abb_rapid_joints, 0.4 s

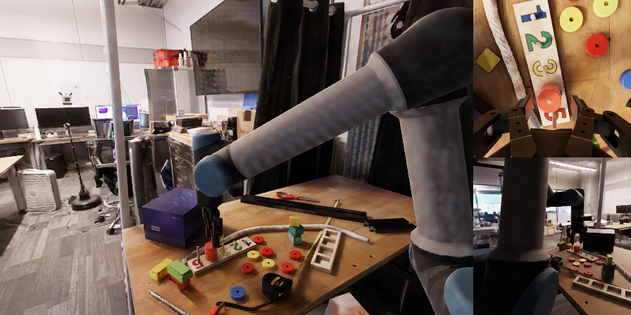R joints -334 -105 -105 -60 90 137, 549 116 82, -1 0 -100, -93 36 1, 50. Camera 48 473 471, 71 -66 -24, -68 -73 -3
MoveAbsJ [-334.4,-104.6,-105.3,-60.4,90.2,136.6], vmax, fine, tool0;
g_MoveTo 50.0;

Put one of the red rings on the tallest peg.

MoveAbsJ [-340.7,-92.6,-119.1,-58.2,90.0,164.7], vmax, fine, tool0;
g_MoveTo 50.2;
